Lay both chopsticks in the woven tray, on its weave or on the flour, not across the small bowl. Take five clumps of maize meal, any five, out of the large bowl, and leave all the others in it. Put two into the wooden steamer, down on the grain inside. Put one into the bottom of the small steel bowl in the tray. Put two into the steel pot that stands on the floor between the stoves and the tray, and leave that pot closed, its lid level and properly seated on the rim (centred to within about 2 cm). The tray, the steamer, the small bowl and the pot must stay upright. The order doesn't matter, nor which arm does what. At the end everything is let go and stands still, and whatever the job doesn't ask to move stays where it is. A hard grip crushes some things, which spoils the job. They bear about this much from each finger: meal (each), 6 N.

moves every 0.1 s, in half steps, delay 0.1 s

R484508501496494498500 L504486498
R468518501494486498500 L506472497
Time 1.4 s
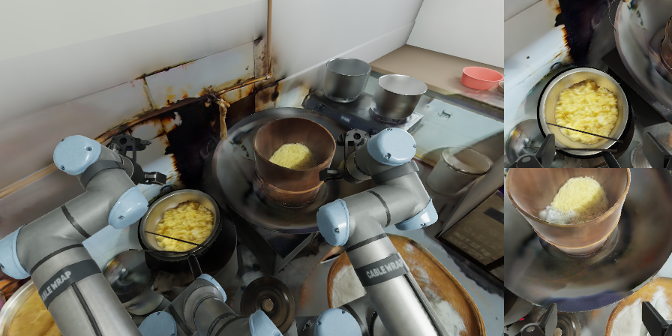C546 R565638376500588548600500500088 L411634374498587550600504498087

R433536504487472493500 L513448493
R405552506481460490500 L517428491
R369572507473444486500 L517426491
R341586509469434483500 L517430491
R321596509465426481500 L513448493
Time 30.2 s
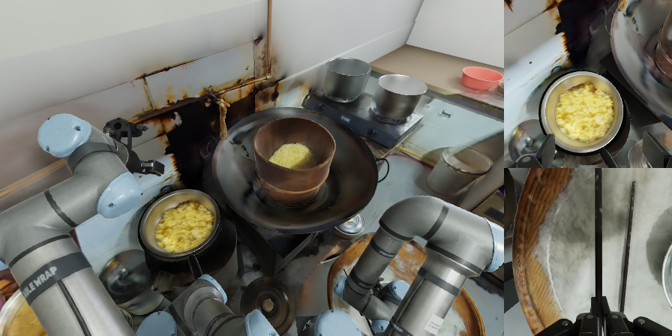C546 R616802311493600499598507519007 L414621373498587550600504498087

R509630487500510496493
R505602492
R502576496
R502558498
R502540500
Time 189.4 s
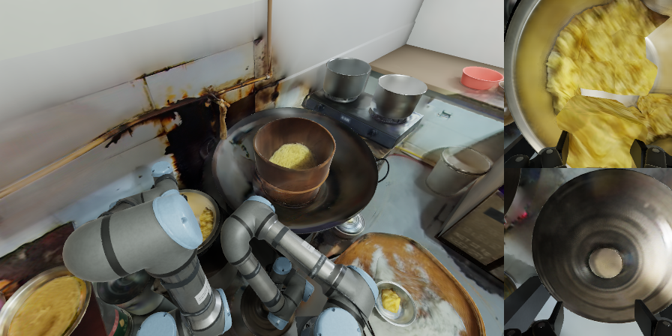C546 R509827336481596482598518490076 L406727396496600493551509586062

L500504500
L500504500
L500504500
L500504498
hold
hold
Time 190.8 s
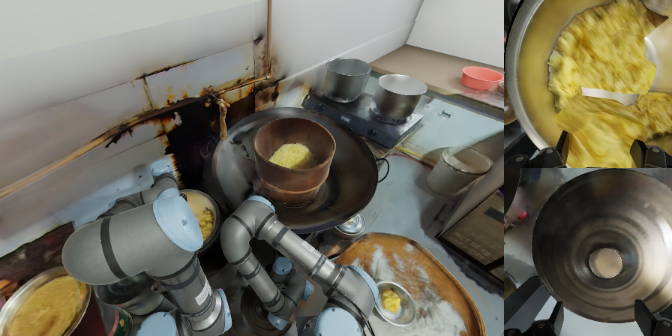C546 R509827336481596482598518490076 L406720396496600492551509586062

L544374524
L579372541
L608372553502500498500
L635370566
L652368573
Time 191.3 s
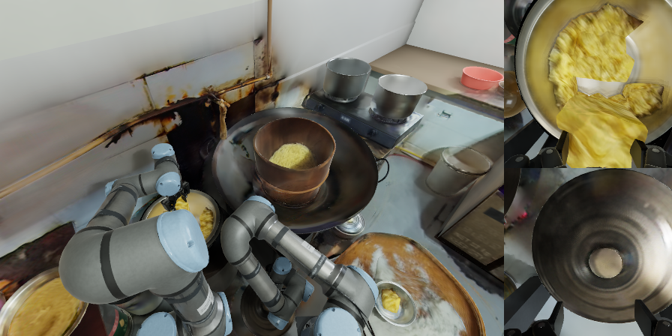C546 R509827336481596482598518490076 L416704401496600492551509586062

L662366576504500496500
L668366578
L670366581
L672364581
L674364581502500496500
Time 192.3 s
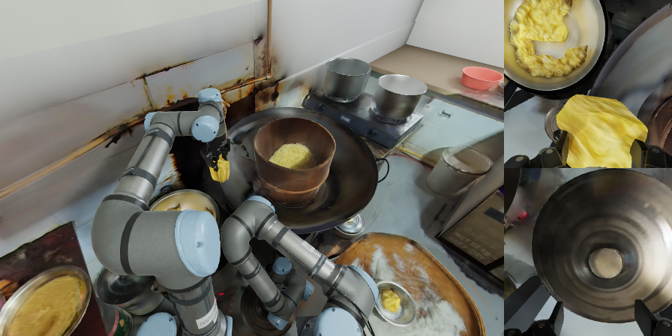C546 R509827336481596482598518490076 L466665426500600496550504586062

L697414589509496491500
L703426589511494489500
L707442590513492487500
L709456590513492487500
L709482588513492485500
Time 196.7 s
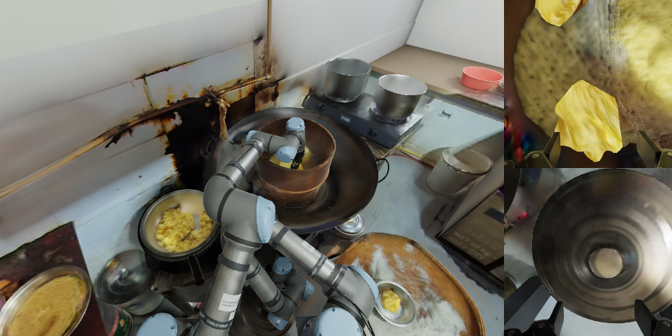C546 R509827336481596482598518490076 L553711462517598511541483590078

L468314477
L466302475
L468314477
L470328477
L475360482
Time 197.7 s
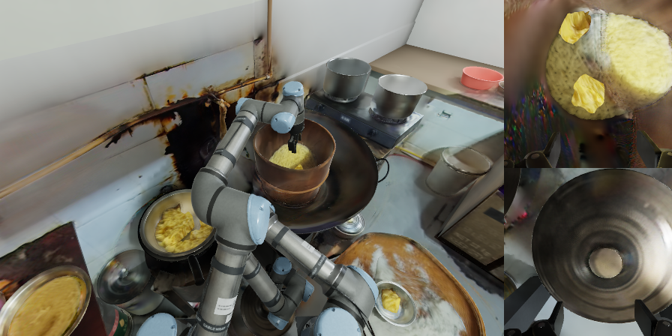C546 R509827336481596482598518490076 L546673457517598511541483590078

L498488500
L500492500
L500494500
hold
hold
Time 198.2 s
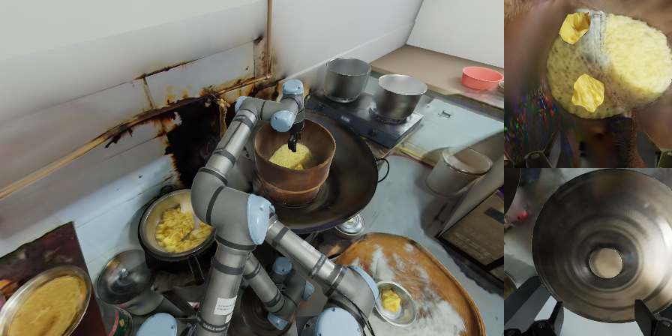C546 R509827336481596482598518490076 L546672457517598511541483590078

hold
hold
hold
hold
hold
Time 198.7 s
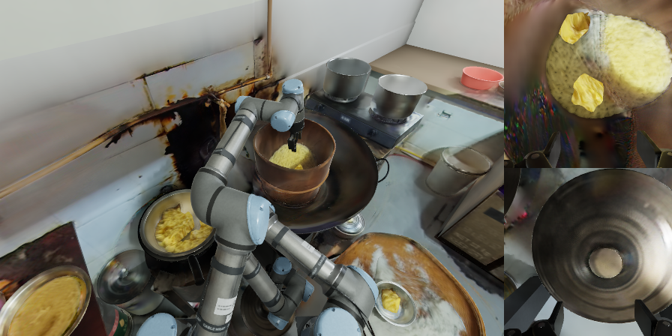C546 R509827336481596482598518490076 L546672457517598512541482590078

hold
hold
hold
hold
hold
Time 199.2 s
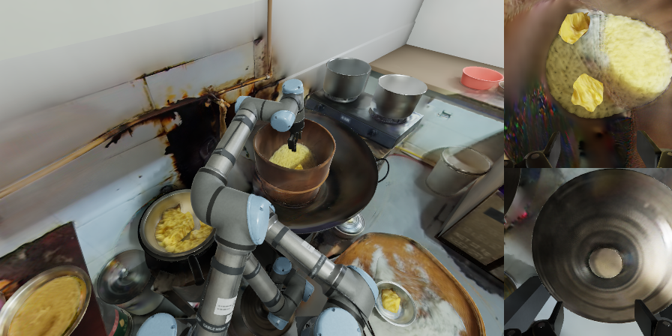C546 R509827336481596482598518490076 L546672457517598512541482590078

hold
hold
hold
hold
hold
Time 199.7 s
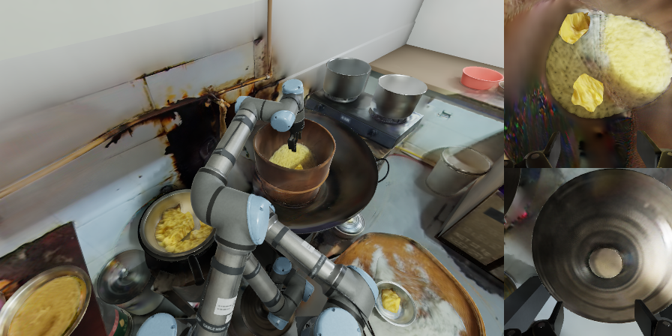C546 R509827336481596482598518490076 L546672457517598512541482590078

done
